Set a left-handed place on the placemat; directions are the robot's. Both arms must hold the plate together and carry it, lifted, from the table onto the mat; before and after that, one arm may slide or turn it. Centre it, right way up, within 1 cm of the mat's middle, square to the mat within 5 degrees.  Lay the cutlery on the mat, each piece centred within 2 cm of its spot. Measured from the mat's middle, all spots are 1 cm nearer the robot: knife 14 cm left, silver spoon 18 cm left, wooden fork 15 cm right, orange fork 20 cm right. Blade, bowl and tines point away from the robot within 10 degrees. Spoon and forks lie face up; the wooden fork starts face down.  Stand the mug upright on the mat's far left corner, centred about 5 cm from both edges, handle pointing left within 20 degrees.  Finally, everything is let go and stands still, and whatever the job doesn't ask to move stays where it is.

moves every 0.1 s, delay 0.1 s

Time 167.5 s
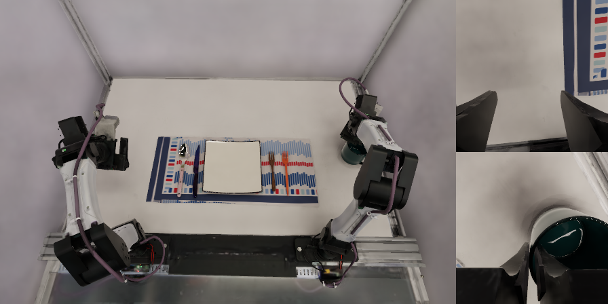C560 R613717384534582546581498442006 L409699349508584554599499487070

R500486500 L509499504500505500466
R500473499 L517498508500510500466
R488464501500495500495 L527498513500516500476
R477455505501490500495 L533496517501520500500
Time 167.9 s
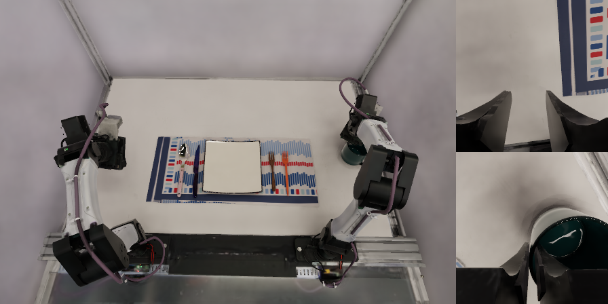C560 R613717383534583544581498442006 L412699350511584553598499482037

R475454509504488499495 L527494516502518500500
R464458512505482499495 L528491518503519500500
R458463512506479500495 L529491519503520499500
R461467512506480500495 L527492518503519499500
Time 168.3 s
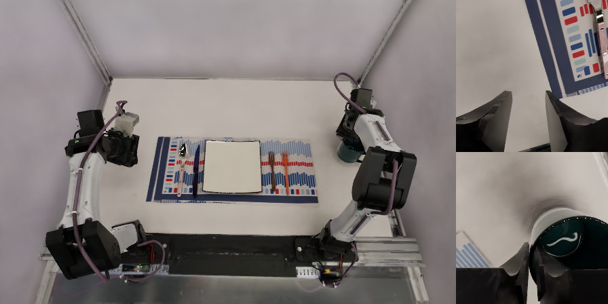C560 R605713384529585544587496450006 L421699354521585549593498464036

R457469514507478500495 L531492518503520499500
R456469515508477500495 L531492519504521499500
R460469514508479500495 L529490519504519500500
R457469515508478500495 L531491520504520499500
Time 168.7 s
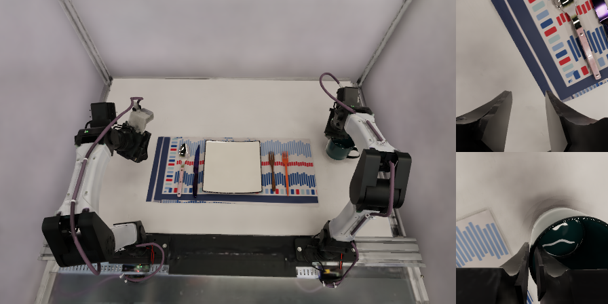C560 R593713385519586547595497468006 L430699358530584544585497447036

R455469515509477500495 L532491520504521499500
R459469515509479500495 L529491518504519499500
R456469516509478501495 L531491519504521499500
R454469518509477501495 L533492518504522499500
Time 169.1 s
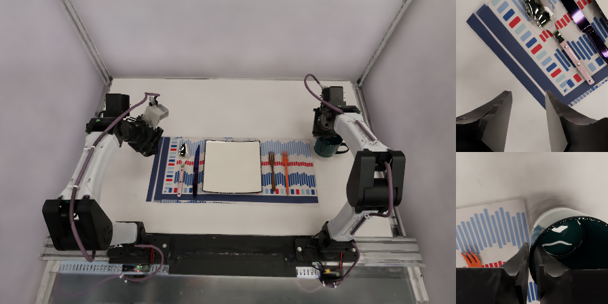C560 R581712386509587549599498486006 L438698363538584539574498432036

R459469519509479501495 L530492517503520498500
R455471519509477502495 L532493515502521498500
R452476518507476502495 L533493514502521498500
R457480516506478502495 L530494512502520498500
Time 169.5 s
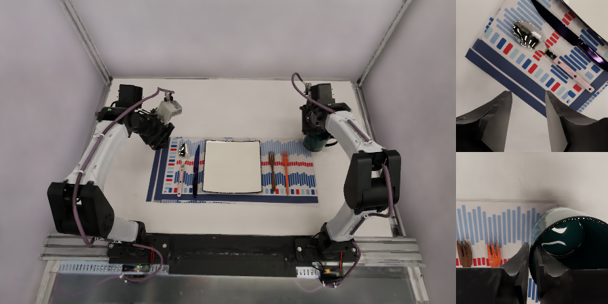C560 R569709389499585553600498505006 L447696369545583533560500420036

R453482516505477502495 L529495509501519499500
R451482515505476502495 L524497506500517499500
R455480515505479502495 L520496504499514499500
R452479516506477503495 L514497501499510499500
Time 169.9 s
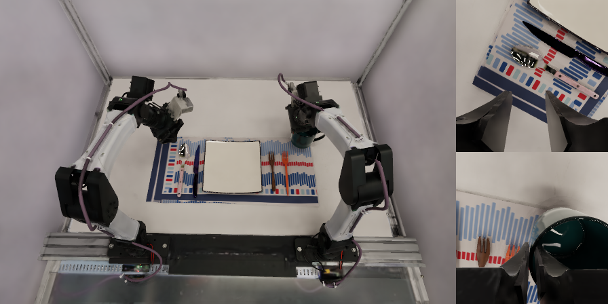C560 R558710391489585551597499524006 L455695374550582527546501411036

R450480515505476503495 L508498497499507499500
R455480514505478503495 L504498496499504499500
R451480513505477503495 L504498496498503498500
R449480511505476503495 L504498496498503498500
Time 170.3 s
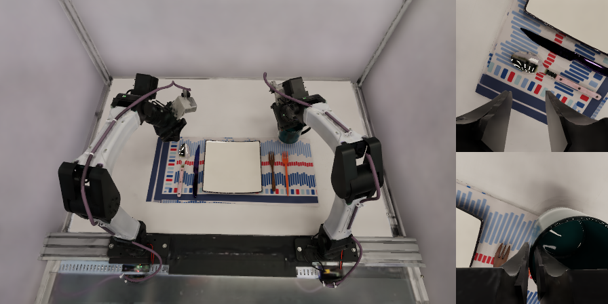C560 R546710393479585548591499541006 L457695374551582525542502409036

R453480511505477503495 L504498496498503498500
R450480511505476504495 L503498497
R449480510504475504495 L502499499
R454480509504477504495
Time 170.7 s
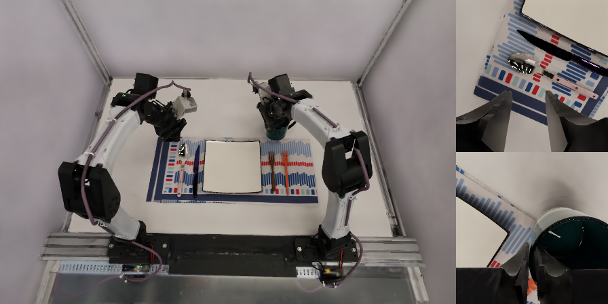C560 R534710395470585543582500558006 L457695374553581523540500408036

R450479509504476504495
R448480507504475504495
R452479506504477504495
R449480505503476505495
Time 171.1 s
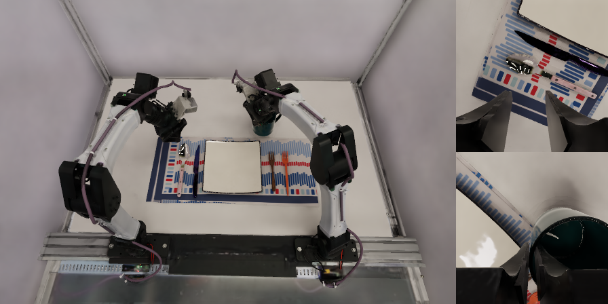C560 R521710399462585537569500572006 L458695373554581522539499408036

R448481502502474505495
R453480503502477505495
R454485501503476505495
R458489497502478505495
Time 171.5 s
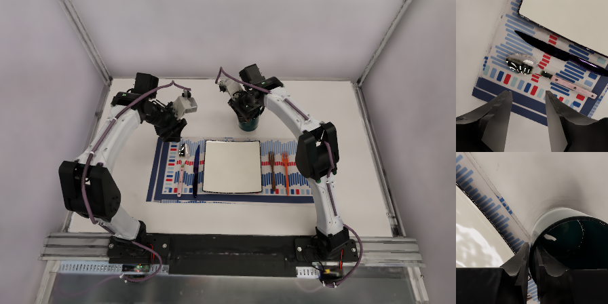C560 R509710402455585529555500584006 L458695373554581522539499408036

R467488496501482505495
R476493496502487505495
R484496495502491505495
R489492495502493505495
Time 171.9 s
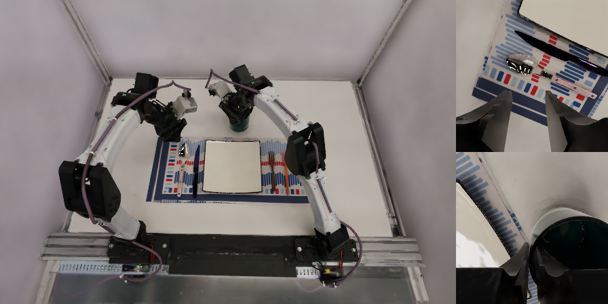C560 R502713402453585522544501590006 L458695373554581522539499408036

R488493498503494506495
R486489501505494507495
R486491502505494508495
R487490500504495507495
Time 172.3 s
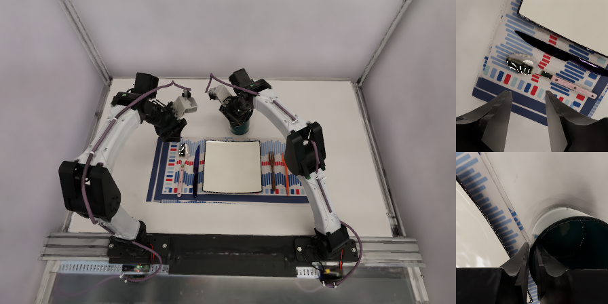C560 R502717401453586521543501590006 L458695373554581522539499408036

R488492497503495506495
R490495496502496505495
R491498495501496505495
R491499495500496505495
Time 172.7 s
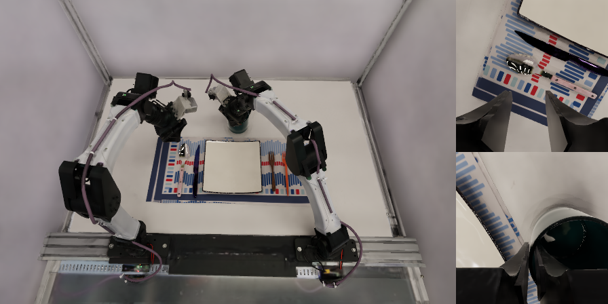C560 R501717402451584523542500591006 L458695373554581522539499408036

R491499495500496504495
R491499494499496504495
R492499493499496504495
R492499493499496503495
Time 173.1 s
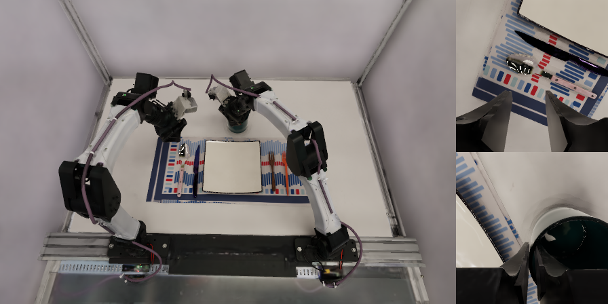C560 R501717403450583524542499591006 L458695373554581522539499408036

R492499492499496503495
R493499492498496503495
R493499492498496503495
R493499492498496502495
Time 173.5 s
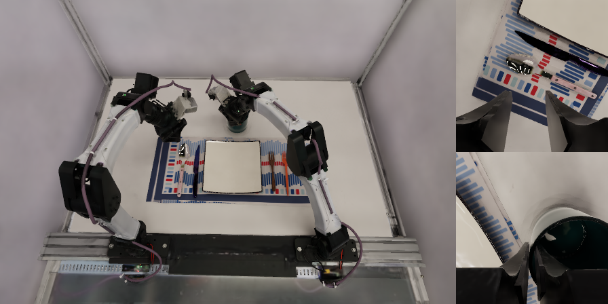C560 R500717403450583524541498591006 L458695373554581522539499408036

R494499493498497502495
R495499493498498502495
R496499494
R496499495
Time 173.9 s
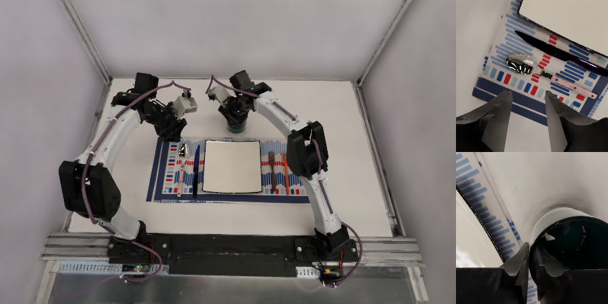C560 R500717402448582523539499592006 L458695373554581522539499408036

R497499495
R497499496
R498499497
R499500497
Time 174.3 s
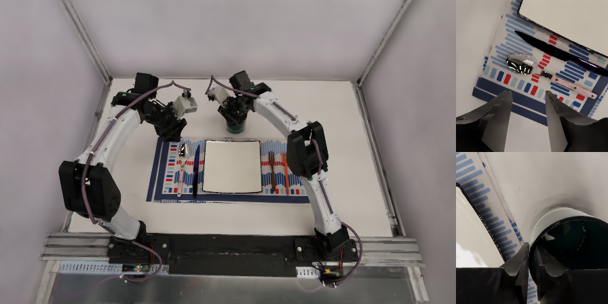C560 R499717402447582522538499592006 L458695373554581522539499408036

hold
hold
R502500500
R502500500
R502500500
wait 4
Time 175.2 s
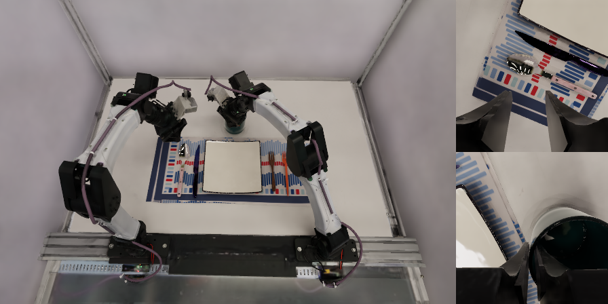C560 R498717401447582522538500592006 L458695373554581522539499408036

R502500500499500499522
R502500500500500499522
R502500500500500499519
R501498505
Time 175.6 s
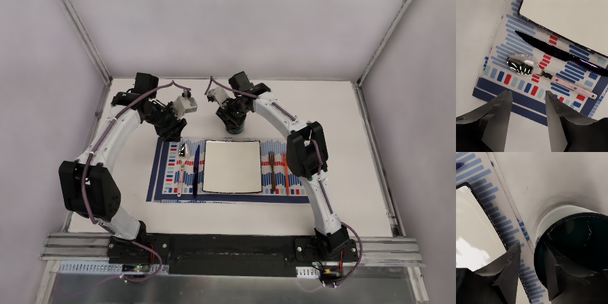C560 R498718399447583519538503592026 L458695373554581522539499408036

R502498508503500500500
R502498507503500500500
R502498507503500500500
R501485507503500500500
R501473506
R502459506
R503455504
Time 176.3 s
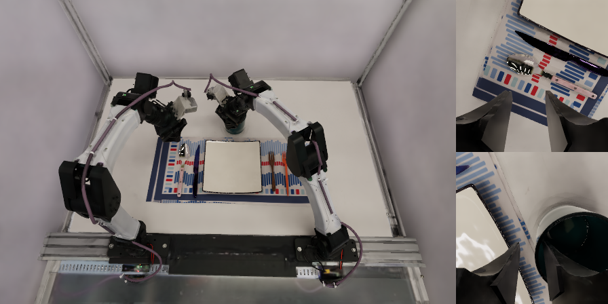C560 R498712400446581521538502592026 L458695373554581522539499408036

R516467494498506497500
R528482485494511495500
R542499477491518493500
R549493476494523495500
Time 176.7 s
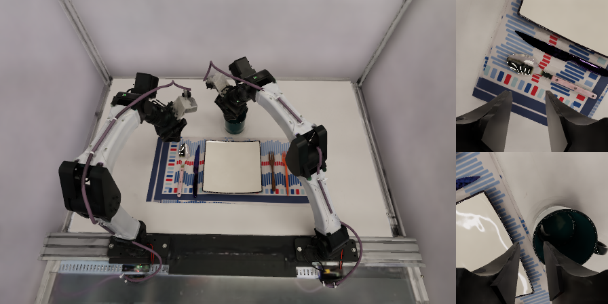C560 R499703399447582522541502591026 L458695373554581522539499408036

R543482486500521497500
R540474495505523500500 L509502504
R538477500507524500500 L518503508
R534489497504522499500 L519504510
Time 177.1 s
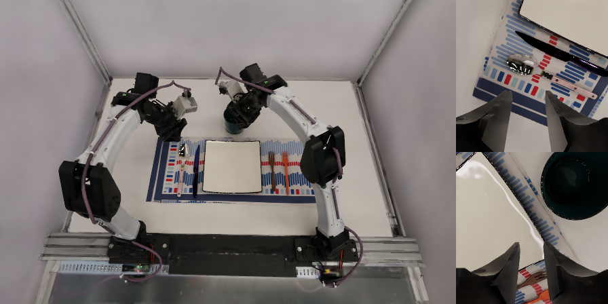C560 R511702390455586524557506582026 L459695374554581522539499408036

R535492496503522499500 L527506514
R535491498504523499500 L531507518
R536492496504522499500 L533506520
R539489495504523498540 L537507521
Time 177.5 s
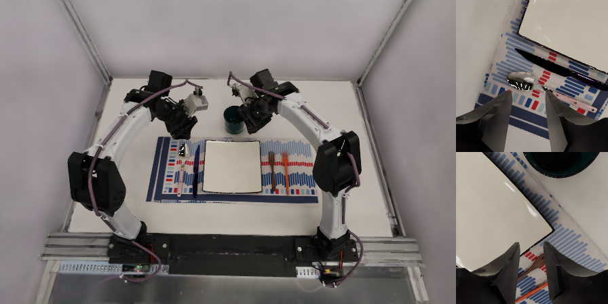C560 R521703385463588529571507570026 L467696378554581521537499407036

R539488495504523498540 L537507521501497501500
R538490494504523498532 L535506521501497501500
R539492493503523498505 L537507522501497500500
R541494491502524497500 L537507522500497500500
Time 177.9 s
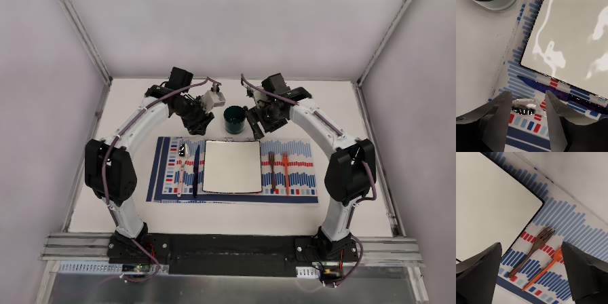C560 R531701381470589534582506556068 L480699383554582521536500407036

R539494492502523497500 L535507522500496500500
R541494491502523497500 L536507522500497500500
R542495489501523497500 L537508521500497500500
R541496488501522497500 L535507520
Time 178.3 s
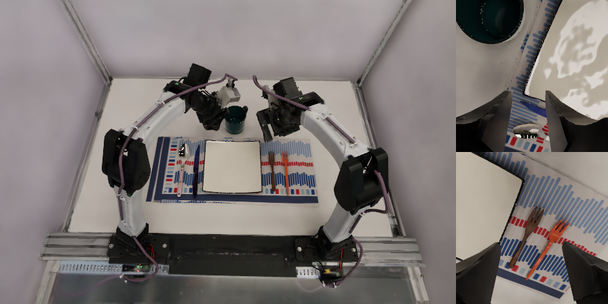C560 R540701377478590538592505540069 L491701390554582521537500407036

R541497487500522496500 L534508518
R538498486500521496500 L530508515
R535500486499519495500 L526507513499497501500
R532500487499517495500 L520508510498497502500
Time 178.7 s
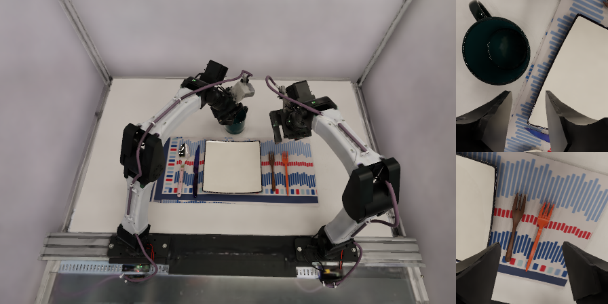C560 R550700373486590541597505523069 L503702397555580523537501407036

R526500489499513496500 L512508505497498503500
R524500491499512496500 L508508502497498503500
R522501491499510496500 L505508500497498503500
R521500492499510496500 L505508499497498503500
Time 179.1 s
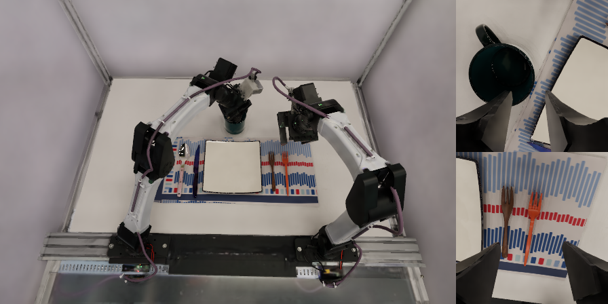C560 R555700371491591541599504513069 L509703400555580524538502407036

R520501492499509496500 L506508500497498502500
R519500492500509496500 L505508500497499502500
R519500492500508496500 L505509500497499503500
R520500492500508495500 L504508500497499503500
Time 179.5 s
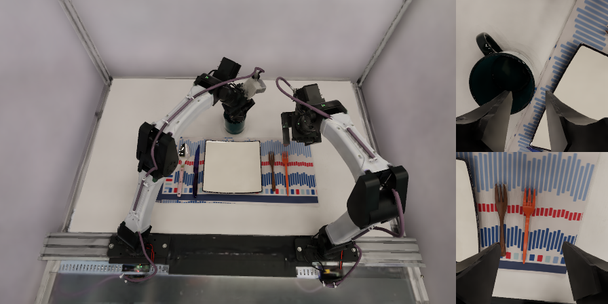C560 R557700370493591540600504507069 L512704402555580524538502408036

R517500494500507496500 L503507498497499503500
R515501495500506496500 L499508495497499503500
R513501495500505496500 L497507495497499503500
R512501496500504496500 L496507495497499502500
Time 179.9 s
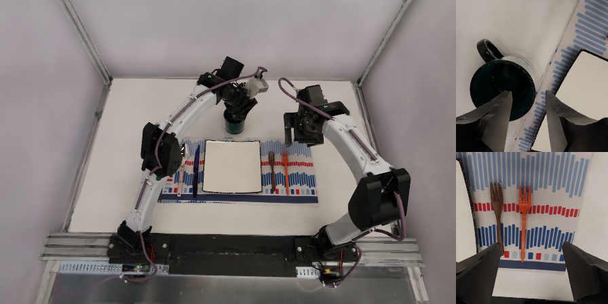C560 R559700369495591540600504505069 L514704402555580524538502407036

R512500496500504496500 L496506496497499502500
R512500496500504496500 L496506496497498502500
R510500497500504496500 L497506496498499502500
R507500498500503497500 L497505497
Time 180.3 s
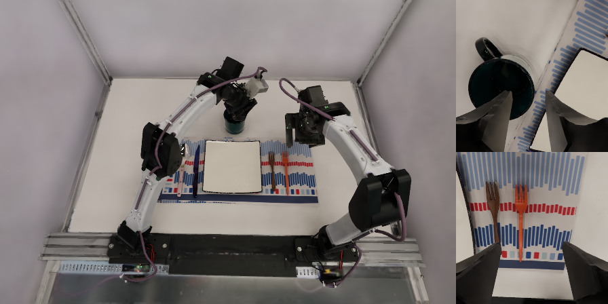C560 R561700368497592540600502503069 L513704402554581523538501408036

R504500499 L498505498
L498504497
L499503498
L500501498
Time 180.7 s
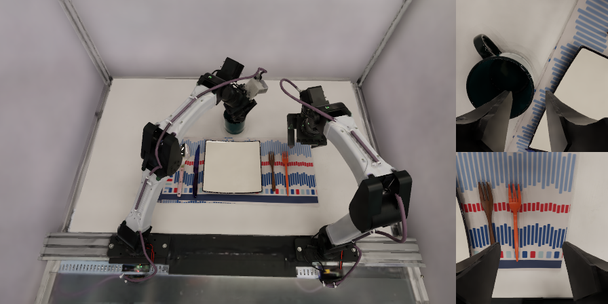C560 R562700368501592540600499500069 L513706401553582523539500408036

hold
L501498500
L501498500
L500498501
L500498501
L500498501
L501497501
L501497501
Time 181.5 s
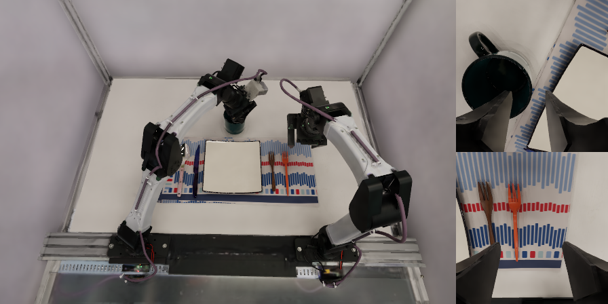C560 R562700368501592540600499500069 L512706401552582522539500408036

L502506502501497499500
L504513503501495499500
L504512503501495499500
L506504506503496498500
L507498509505497496500
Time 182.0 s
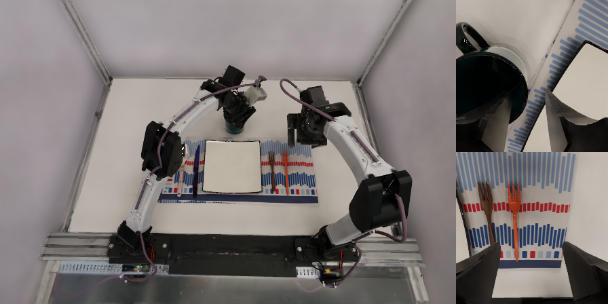C560 R562700368501592540600499500069 L512714399549585520542497409036

L506501508505498497500
L504499506504499498500
L505494507505499497500
L505492507505499496500
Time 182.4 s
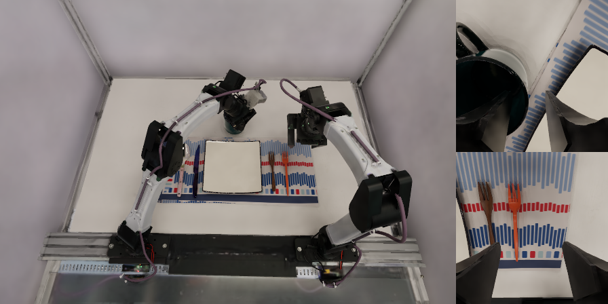C560 R562700368501592540600499500069 L512717400549584522543498410036

L504496506504499497500
L503496505504500497500
L504493506505500497500
L504492506505500497500
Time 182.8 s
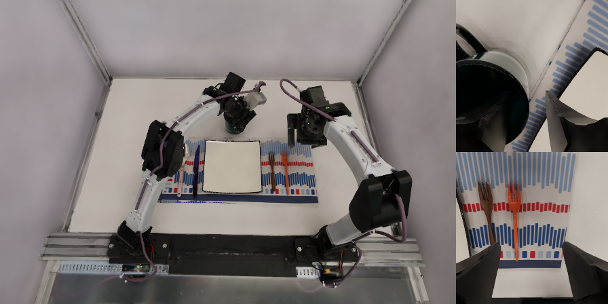C560 R562700368501592540600499500069 L512720400549584522544498410036

L504488506504500497500
L505484506505500497500
L504484506504500497500
L504484506504500497500
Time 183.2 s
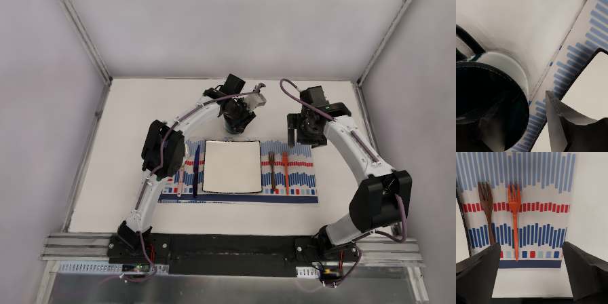C560 R562700368501592540600499500069 L512722400549584522544498410036

L504484506504500497500
L504484505504500497500
L504485505504500497500
L503486504503500498500
L502491503
L501497502
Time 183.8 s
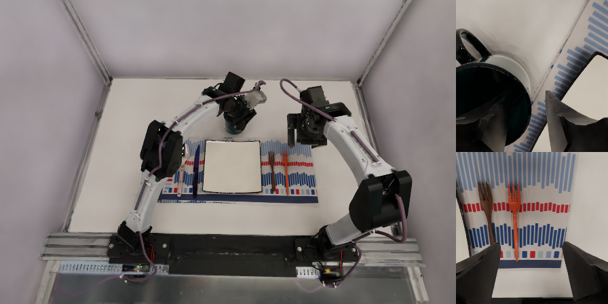C560 R562700368501592540600499500069 L513718401551582525544500410036

hold
L499503499
L499504499
L499504499
L499504498
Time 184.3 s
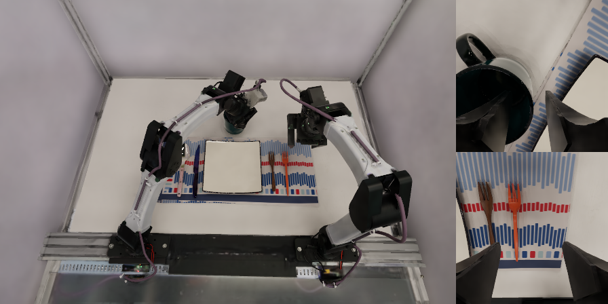C560 R562700368501592540600499500069 L514717402552582526544501410036

L499505498
L498506498
L498506498
L499506498
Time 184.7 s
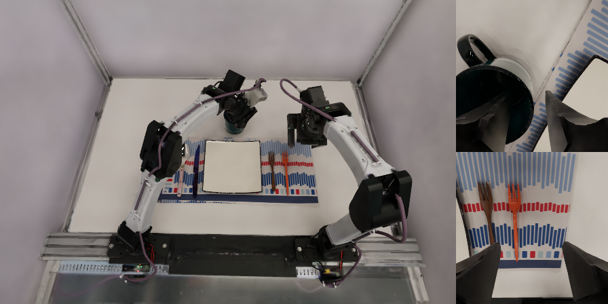C560 R562700368501592540600499500069 L514717402552582526544501410036

L499505499
L500505499
L500504499
L500504500
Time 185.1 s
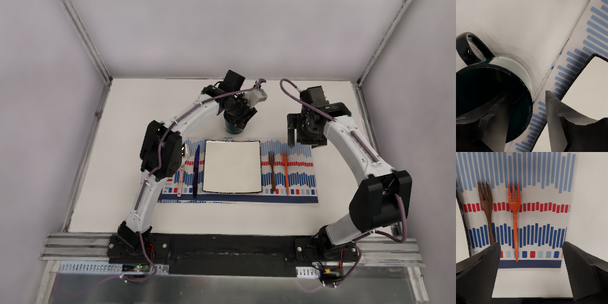C560 R562700368501592540600499500069 L514717402551582525544500410036

L500504500
L500504500500500500464
L500504500500500500464
L500504500500500500478
L500504500
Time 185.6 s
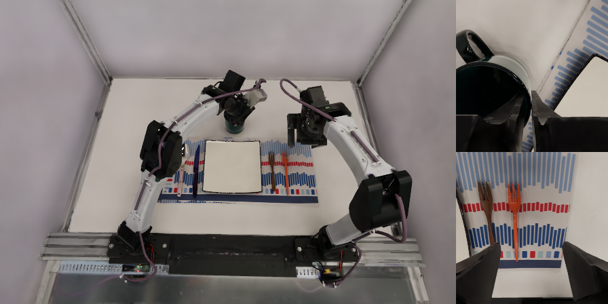C560 R562700368501592540600499500069 L514717402551582525544500410006

L500504500
L500503500
L500490499
L500477499
L495456499500497500496
L492434499501493500496
